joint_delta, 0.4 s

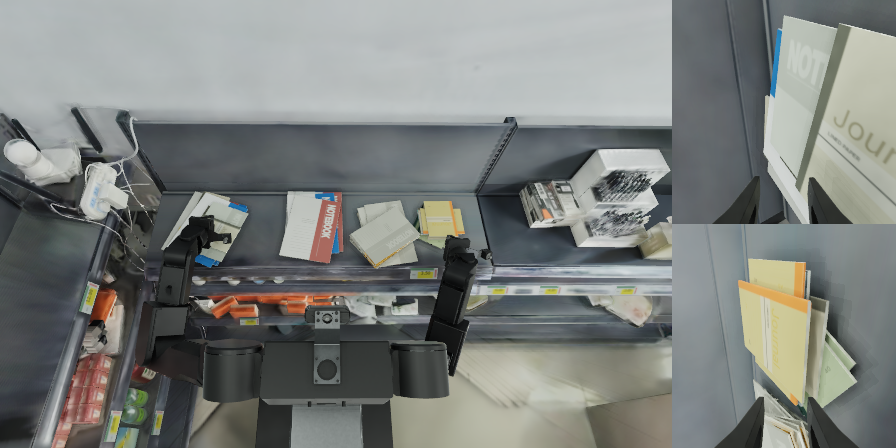R joints -16 21 -20 -113 -78 -76 41, 454 -408 83, 83 1 -56, -56 0 -83, 26. L joints 22 -44 -2 99 -45 -60 4, 516 384 97, 82 -15 -55, -54 10 -84, 29. Camera -149 4 1238, 50 -3 -87, -1 -100 3

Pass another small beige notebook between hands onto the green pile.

R500500500500500500500501 L495498490479492512507501
